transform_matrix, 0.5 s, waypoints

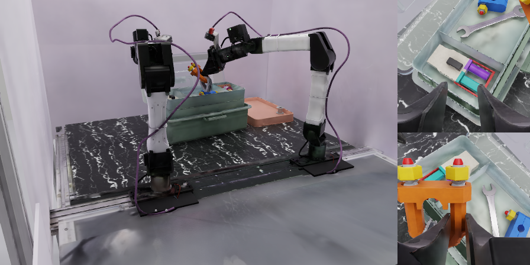R 377 -2 295, 59 73 -34, 80 -59 11, 17. L 396 155 288, 60 -73 -34, -79 -62 -6, 36. Camera -919 553 583, 86 -35 -37, -38 -93 0
right matrix: 0.121 0.802 0.585 0.377 0.338 -0.588 0.735 -0.002 0.933 0.109 -0.343 0.295; gripper: 0.017
left matrix: 0.168 -0.785 0.596 0.396 -0.306 -0.616 -0.726 0.155 0.937 -0.060 -0.344 0.288; gripper: 0.036

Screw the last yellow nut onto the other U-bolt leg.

right matrix: 0.544 0.487 0.683 0.454 0.329 -0.873 0.360 -0.036 0.772 0.029 -0.635 0.273; gripper: 0.000
left matrix: 0.201 -0.756 0.623 0.401 -0.242 -0.655 -0.716 0.159 0.949 -0.007 -0.315 0.301
